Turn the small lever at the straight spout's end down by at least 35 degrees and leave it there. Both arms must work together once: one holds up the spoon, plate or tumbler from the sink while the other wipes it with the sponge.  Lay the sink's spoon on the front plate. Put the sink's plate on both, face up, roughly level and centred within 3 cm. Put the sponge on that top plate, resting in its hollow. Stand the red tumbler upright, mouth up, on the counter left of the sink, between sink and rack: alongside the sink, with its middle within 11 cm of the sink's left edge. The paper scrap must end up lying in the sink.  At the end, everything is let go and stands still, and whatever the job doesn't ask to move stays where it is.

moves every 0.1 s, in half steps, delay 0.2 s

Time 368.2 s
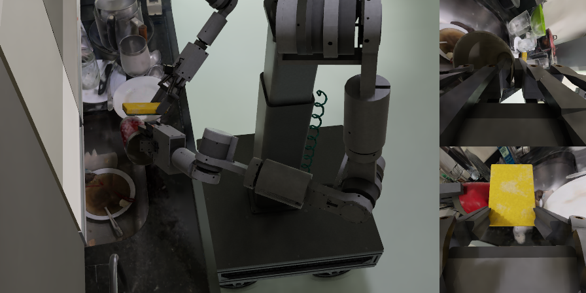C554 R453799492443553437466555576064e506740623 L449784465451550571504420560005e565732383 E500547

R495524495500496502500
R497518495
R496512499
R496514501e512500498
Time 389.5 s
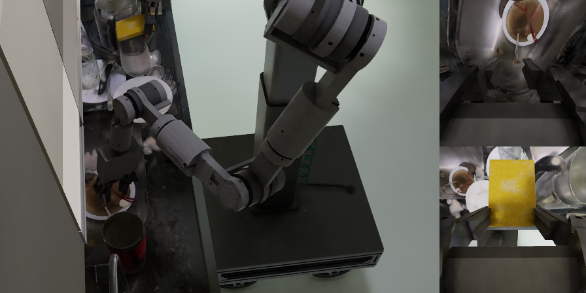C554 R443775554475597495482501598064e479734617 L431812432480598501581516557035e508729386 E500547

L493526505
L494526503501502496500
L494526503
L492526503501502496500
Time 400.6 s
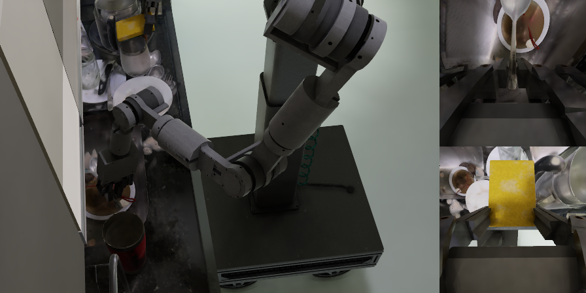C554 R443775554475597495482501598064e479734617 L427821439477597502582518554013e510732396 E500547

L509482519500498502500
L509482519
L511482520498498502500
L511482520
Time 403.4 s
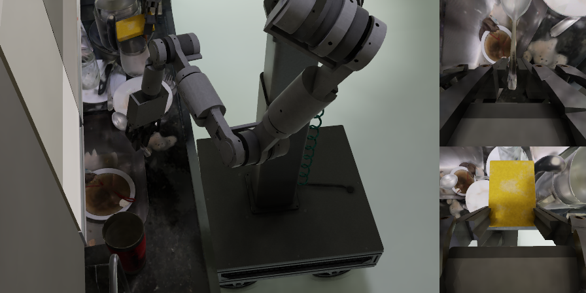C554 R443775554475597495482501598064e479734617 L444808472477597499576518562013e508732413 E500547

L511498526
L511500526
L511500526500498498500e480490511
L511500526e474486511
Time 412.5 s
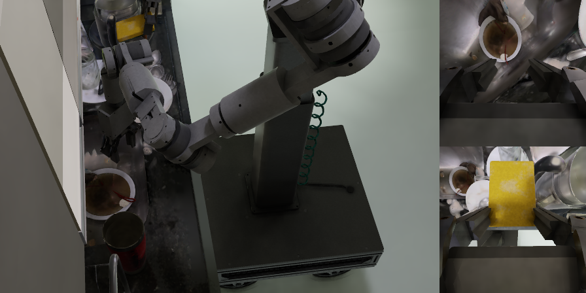C554 R443775554475597495482501598064e479734617 L432813467495600501557502582053e474708404 E500547

L490518484500496498500
L486520482501494496500
L488520484
L488520486501496496500
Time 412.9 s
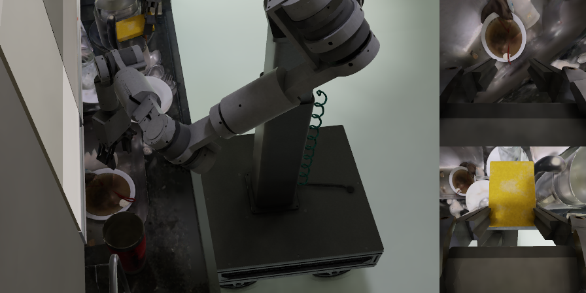C554 R443775554475597495482501598064e479734617 L430816463497600501554501584053e474708403 E500547

L488520484
L491514489502496498500
L493518493
L493524493500498498500
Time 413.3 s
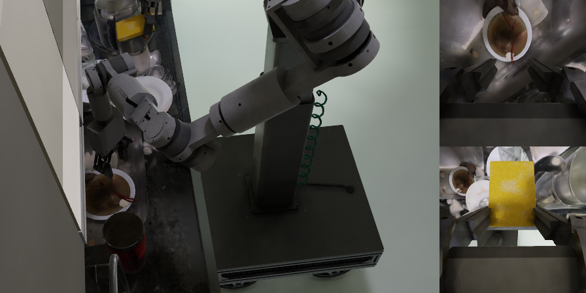C554 R443775554475597495482501598064e479734617 L427820460499600501552499586053e474708405 E500547

L493526491
L495526495500498498500
L495528493
L495526493500498498500
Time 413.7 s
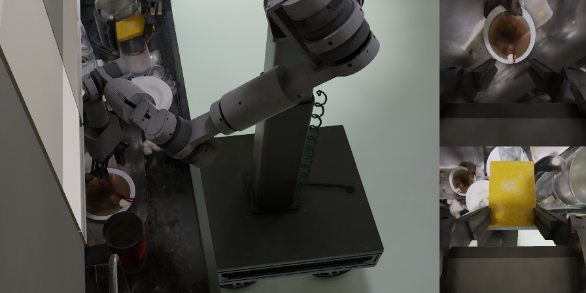C554 R443775554475597495482501598064e479734617 L425825458500600502550498586053e475709408 E500547

L497520495
L500520500
L500526502
L500528502
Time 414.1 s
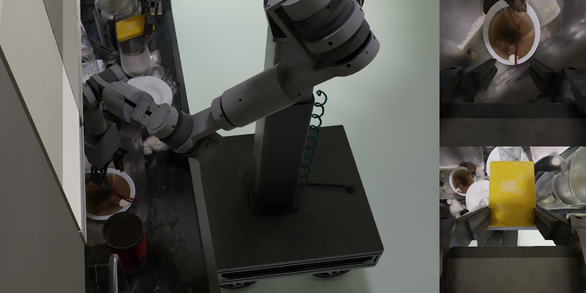C554 R443775554475597495482501598064e479734617 L424829457501600502550498587053e475709412 E500547

L502528502
L502528500
L502528502
L500526502
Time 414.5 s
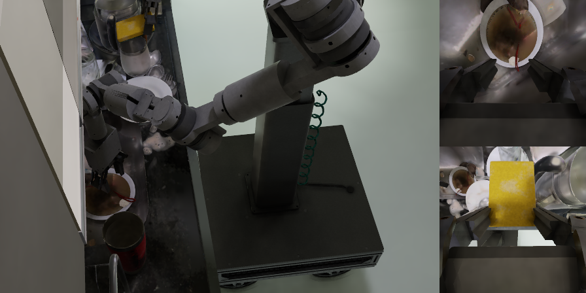C554 R443775554475597495482501598064e479734617 L423835457501600502550498587053e477710418 E500547

L501518504
L501516504
L500518502
L501518504
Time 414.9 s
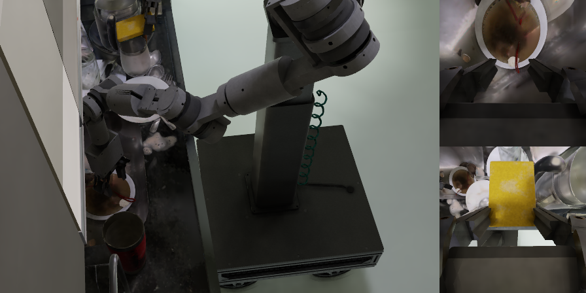C554 R443775554475597495482501598064e479734617 L424841457501600502550498587053e479711426 E500547

L501514506
L499514504
L498514502
L500514500e505508511
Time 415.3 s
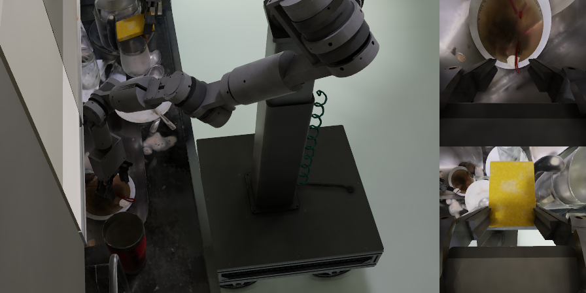C554 R443775554475597495482500598064e478734617 L425844457501600502550498587053e481711434 E500547

L500512500
L500510502
R500496500 L500510502
L500510500
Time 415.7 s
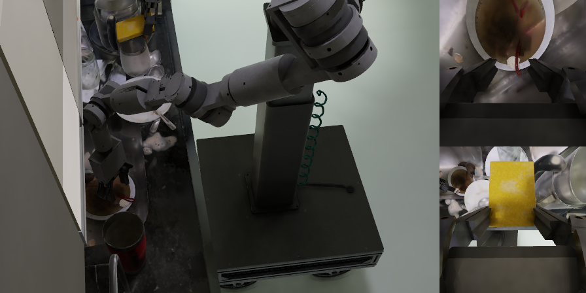C554 R443775554475597495482500598064e477736616 L425846457501600502550498587053e481713435 E500547

R500496500 L500508500
L500510500
L500510500
L500510500
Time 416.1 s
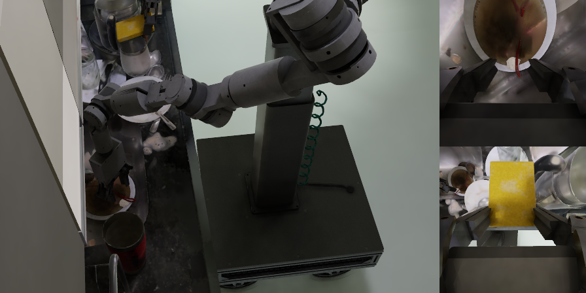C554 R443775554475597495482500598064e476738615 L425848457501600502550498587053e481715435 E500547

L500508500
L500510502
L500508500
L498510500
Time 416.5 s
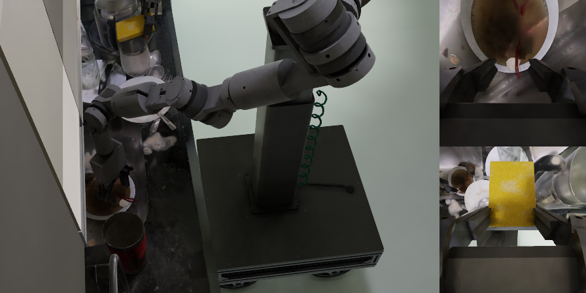C554 R443775554475597495482500598064e475739614 L425850457501600502550498587053e481716435 E500547

L500506500
hold
hold
hold
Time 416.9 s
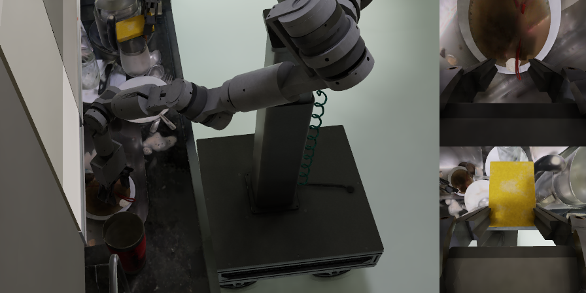C554 R443775554475597495482501598064e475740613 L425851457501600502550498587053e481718436 E500547

hold
hold
hold
hold
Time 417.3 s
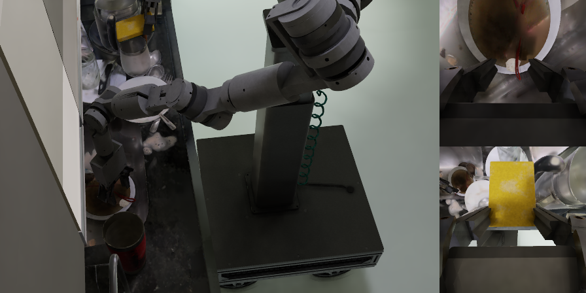C554 R443775554475597495482500598064e474740613 L425851457501600502550498587053e481718436 E500547

L500512500502498500500
L500522500
L500524498
L500520498
L500518500
R500496500 L500516500
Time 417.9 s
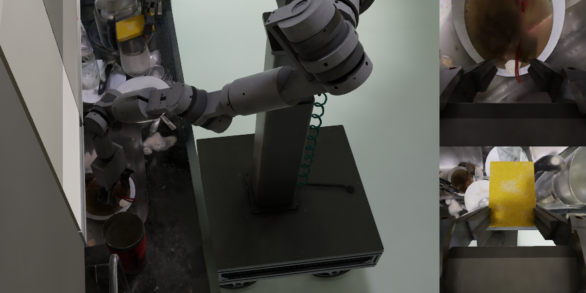C554 R443775554475597495482500598064e473742611 L424854458501600503549497587053e481721435 E500547

L500518500
R500494500e484508482 L502516500e499520496
R500496500 L500512502
R500494500 L500510500
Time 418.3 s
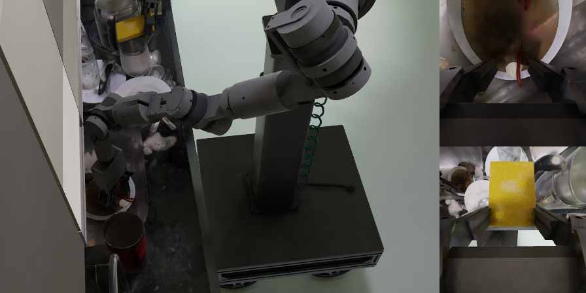C554 R443776554475597495482501598064e472744610 L424857457500600503549498587053e481724435 E500547

R500494500 L500512500
R500494500 L500508500
L498508500
L500506502
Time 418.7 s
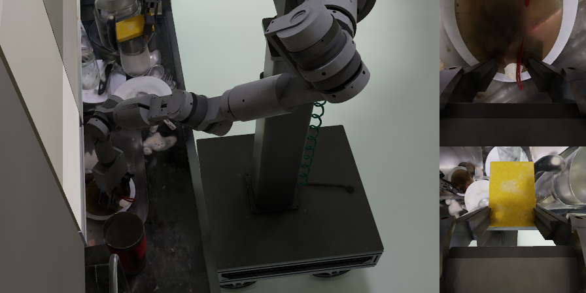C554 R443775554475597495482501598064e470745608 L425859457501600503549497587053e481726435 E500547

R500496500 L500506500
L500508500
L500504500500500500491
L500502500500500498491
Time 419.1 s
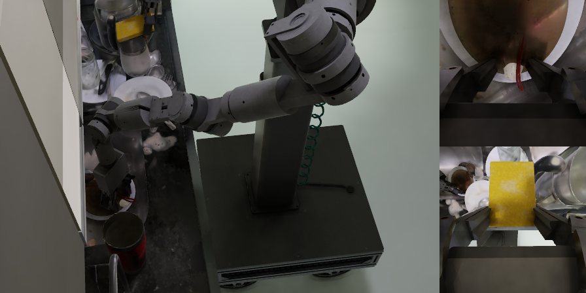C554 R443775554475597495482501598064e470746607 L425861457501600503549497587053e481727435 E500547

L500500500502502498484
L500500500502502498491
L500498498504502499486
L502494500504502499491
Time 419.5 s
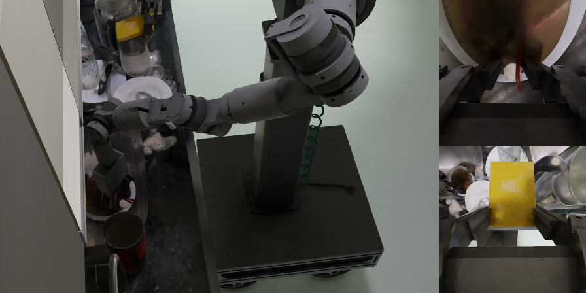C554 R443775554475597495482501598064e469746607 L425860457502600504549496587036e480728433 E500547

L500492500504502499484
L503494494504504499489e504504486
L502492498502502498476e505502495
L502490498502502498480
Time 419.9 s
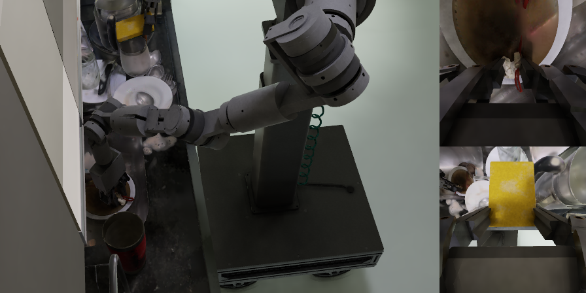C554 R443775554475597495482501598064e469746607 L423859459502600507551493586023e480729428 E500547

L500490498500502498487
L505494497500500498492
L502494498500500500493e501508478
L501498496500502500493
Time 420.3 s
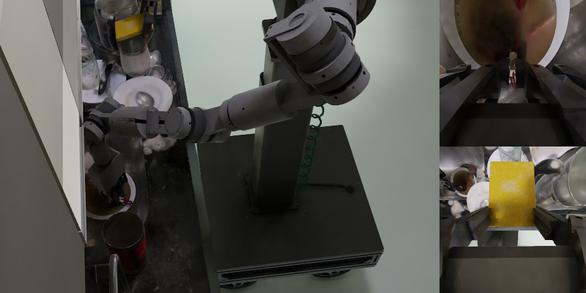C554 R443774554475597494482501598064e469745607 L424857458502600508551492586009e480729427 E500547

hold
hold
hold
hold
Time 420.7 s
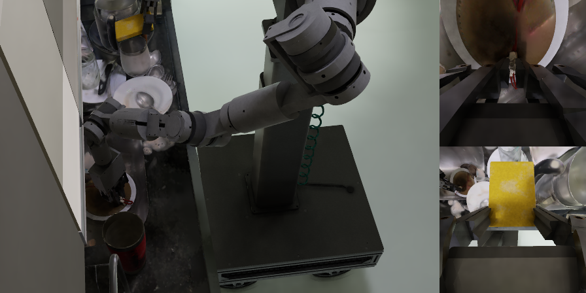C554 R443774554475597494482501598064e469745607 L424857458502600508551492585009e481730425 E500547

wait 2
L500488498506502499493
L503476496510506497493
L501482492508504497493
L501482494
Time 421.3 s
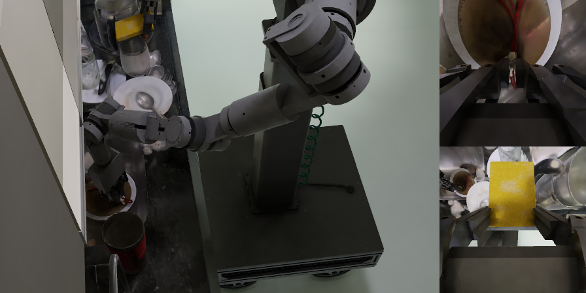C554 R443774554475597494482501598064e469745607 L424855458504599511554489584009e480731420 E500547

L501474496
L501480496
L499484490498500502493
L498480484497498504493
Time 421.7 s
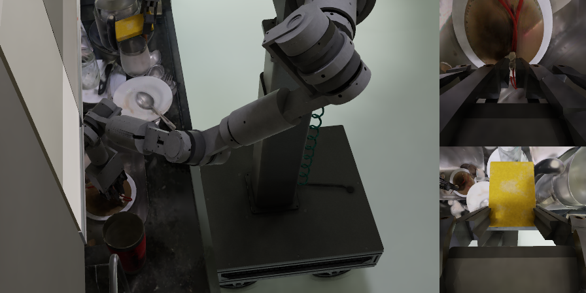C554 R443774554475597494482501598064e469745607 L424851457504599513554487583009e481732413 E500547

L499478482497500504493
L499478480495500503493
L498484488
L498492484497498504493
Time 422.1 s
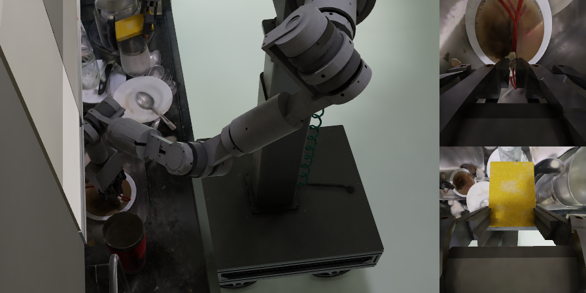C554 R443774554475597494482501598064e469745607 L424846454502599511553490584009e482733406 E500547

L495494475497498508493
L496496469495498507493
L496496469495498507493
L496494473495498507493
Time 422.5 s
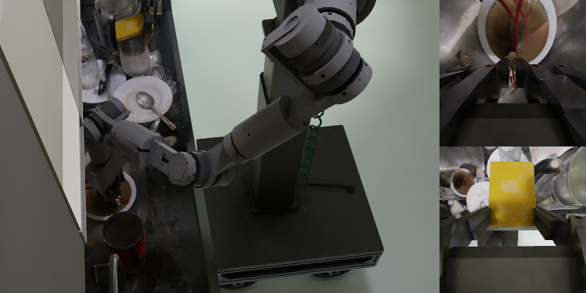C554 R443774554475597494482501598064e469745607 L423844450498600509552494585009e484734401 E500547

L496496473495498507493
L496498473497500508493
L496500469497500508493
L496502469495498507493
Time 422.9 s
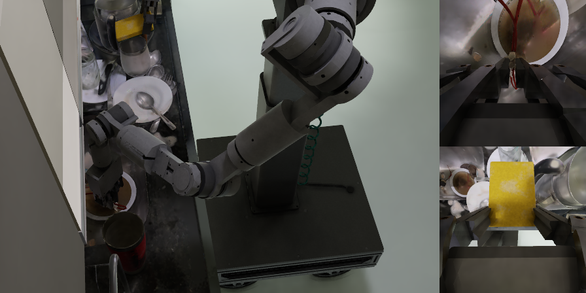C554 R443774554475597494482501598064e469745607 L422843444492600505552499586009e487735395 E500547

L496502471495498507493
L494502471495498509493
L494502469495498509493
L496502471495498507493
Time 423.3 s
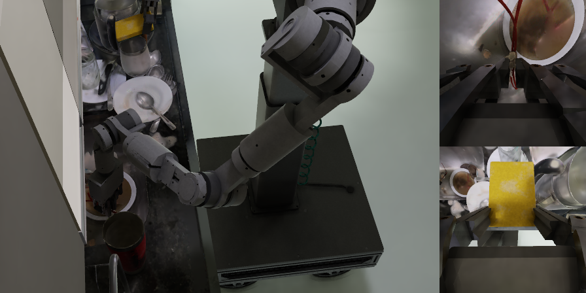C554 R443774554475597494482501598064e469745607 L421843439487599502550505586009e489736391 E500547

L497502477497498506493
L499512482
L500520484498500502493
L500520486
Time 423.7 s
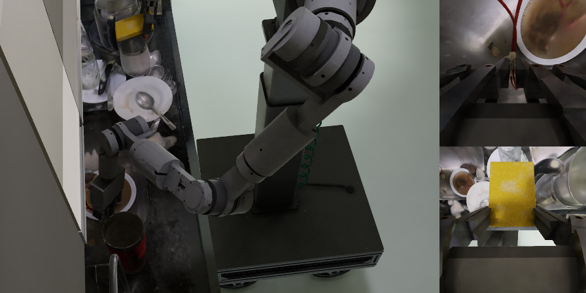C554 R443774554475597494482501598064e469745607 L420844434482598499549509587009e492737388 E500547

L500518488498500502493
L501518490
L501516492500498502493
L501514490
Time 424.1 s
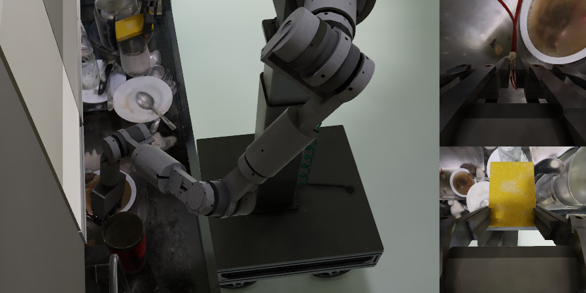C554 R443774554475597494482501598064e469745607 L420848430481598498549512587009e493738387 E500547

L501512492
L501512494498500502493
L499508494
L500508498
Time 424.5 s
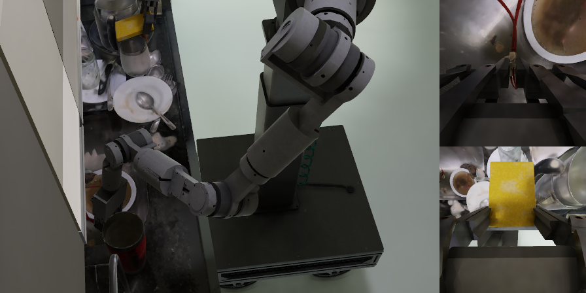C554 R443774554475597494482501598064e469745607 L420850428480598497548512587009e494739387 E500547

L500510500
L500510500
L500508500
L500508500
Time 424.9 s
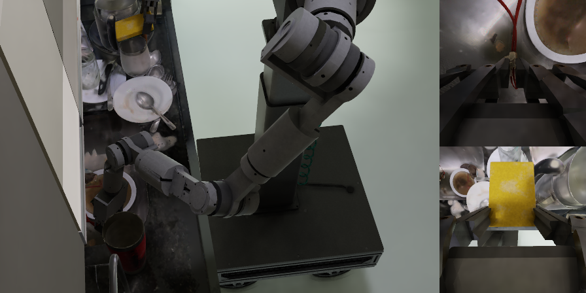C554 R443774554475597494482501598064e469745607 L420852428479598496547513587009e494739388 E500547

L500508500
L500508500
L500506500
L500508500
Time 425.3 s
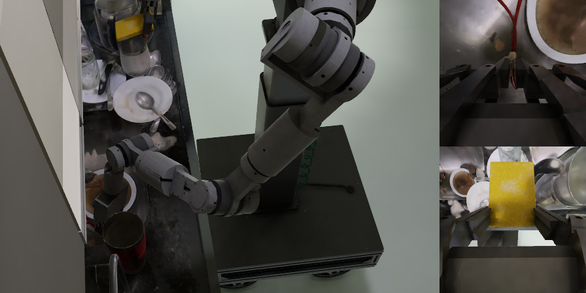C554 R443774554475597494482501598064e469745607 L420854427479598496547513587009e494740389 E500547

L500508500
L500508502
L500508502
L500506500
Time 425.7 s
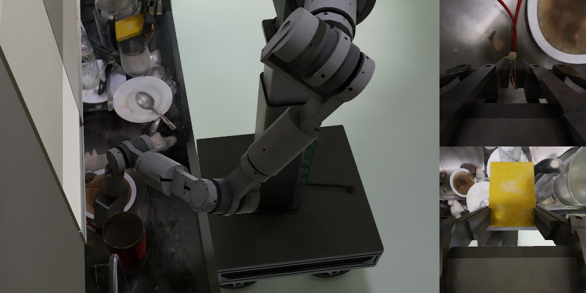C554 R443774554475597494482501598064e469745607 L420856427479598496547513587009e495740390 E500547

hold
hold
hold
hold
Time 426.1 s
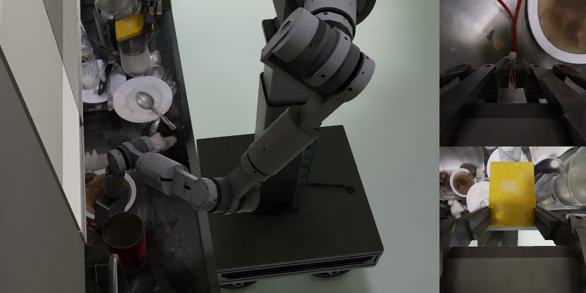C554 R443774554475597494482501598064e469745607 L420857427479598496547513587009e495740391 E500547

L500500500500500500523
L500500500500500500523
L500500500500500500520
L500500500500500500505
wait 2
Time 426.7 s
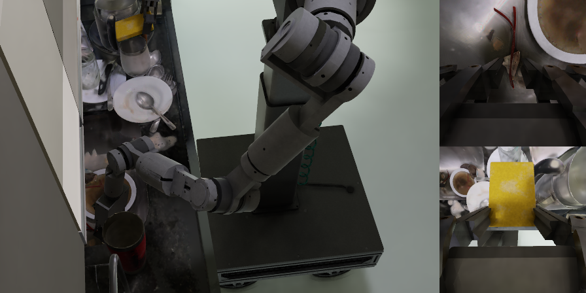C554 R443774554475597494482501598064e469745607 L420857427479598496547513587029e495740391 E500547

hold
L500488500
L500476500
L500472500
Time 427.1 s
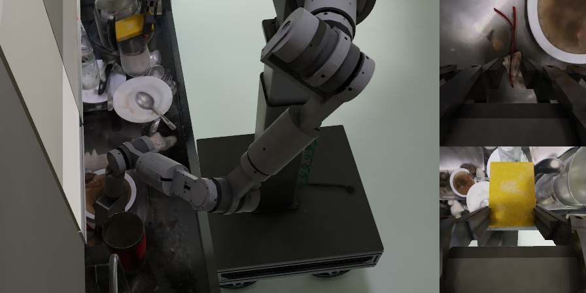C554 R443774554475597494482501598064e469745607 L420857428479598496548513587029e495740390 E500547

L500472498502498500500
L500474500
L502476502504488499500
L503476508510478497500
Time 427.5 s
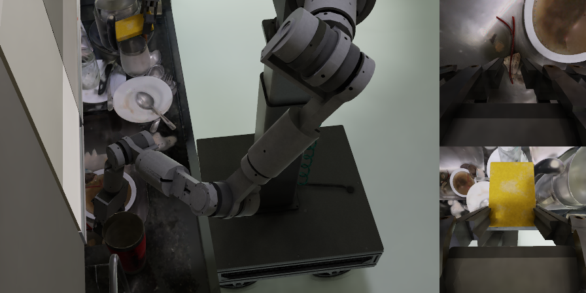C554 R443774554475597494482501598064e469745607 L420851428479598497548513587029e495739387 E500547

L505480511513472496500
L507486511515468494500
L506488515517468496500
L506488515515468496500
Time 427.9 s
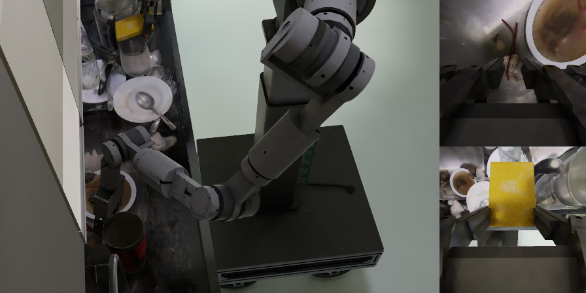C554 R443774554475597494482501598064e469745607 L421846430482598502529503596029e496739385 E500547

L506488513515468494500
L504488513517468496500
L506492515515468496500
L508494515515468494500
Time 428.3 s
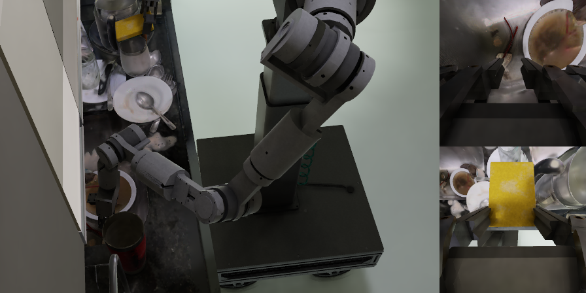C554 R443774554475597494482501598064e469745607 L422843433484598510505491599029e498740385 E500547

L506498517517468496500
L506502515515468496500
L505502511508482497500
L505504511506488499500
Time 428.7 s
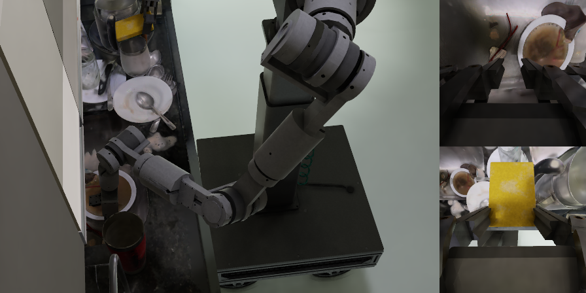C554 R443774554475597494482501598064e469745607 L424843436484597517481480596029e501742384 E500547

L505508511508482497500
L505508511510480497500
L501504506506488499500
L503506505504490499500
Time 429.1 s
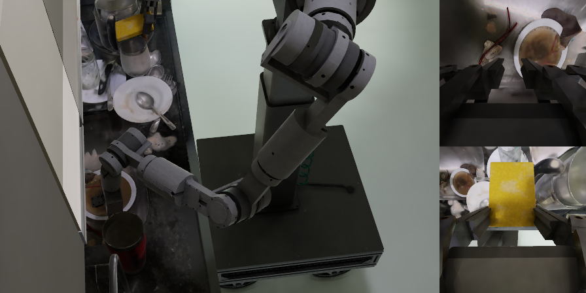C554 R443774554475597494482501598064e469745607 L424844438483596520471476593029e504744385 E500547

L503506508506488499500
L503506508506488499500
L503506506504490499500
L503506505504492499500
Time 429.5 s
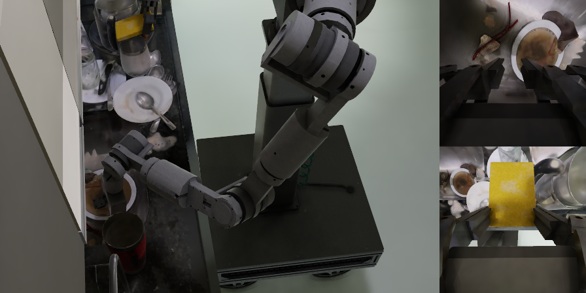C554 R443774554475597494482501598064e469745607 L424845440482596523462471588029e506745386 E500547

L503506505504492499500
L502504502502494498500
L501504504504494499500
L501504506504490499500
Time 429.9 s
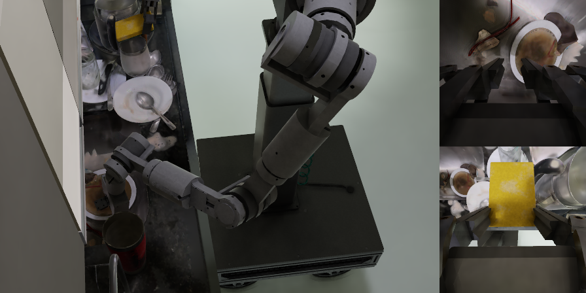C554 R443774554475597494482501598064e469745607 L425846441482595525457470585029e507746386 E500547

L501504506504490499500
L503506506504492499500
L503506505504490499500
L503506506504490499500
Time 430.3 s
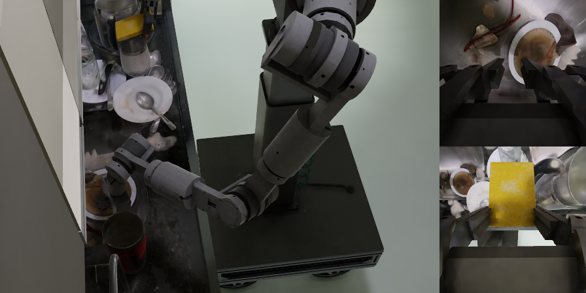C554 R443774554475597494482501598064e469745607 L425847442481594527451467581029e508747387 E500547

L503506506504492499500
L501504504502494500500
hold
hold
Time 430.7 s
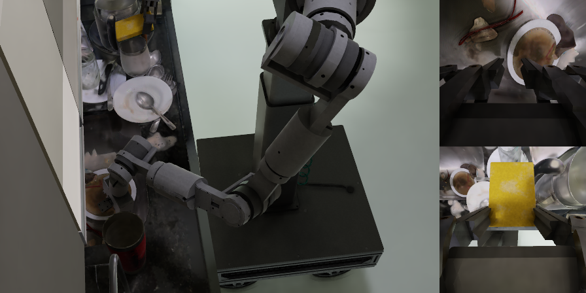C554 R443774554475597494482501598064e469745607 L426848443480594528446466577029e510747388 E500547

hold
hold
L500510502
L501522506
L501524506
